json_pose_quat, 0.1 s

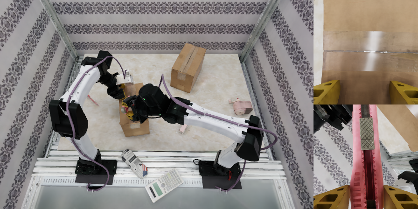R 180 131 284, 25 82 -51, -58 -29 -76, 34. L 340 178 177, 9 -42 -90, -98 -18 -1, 51. Camera -173 -6 934, 50 1 -87, 1 -100 -1
{"right": {"position": [0.180, 0.131, 0.284], "rotation": [0.493, -0.803, 0.331, 0.046], "gripper": 0.034}, "left": {"position": [0.340, 0.178, 0.177], "rotation": [0.136, 0.749, -0.625, 0.174], "gripper": 0.051}}

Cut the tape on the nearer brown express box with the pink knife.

{"right": {"position": [0.181, 0.146, 0.278], "rotation": [0.512, -0.796, 0.321, 0.044], "gripper": 0.000}, "left": {"position": [0.339, 0.178, 0.164], "rotation": [0.143, 0.752, -0.623, 0.158], "gripper": 0.052}}
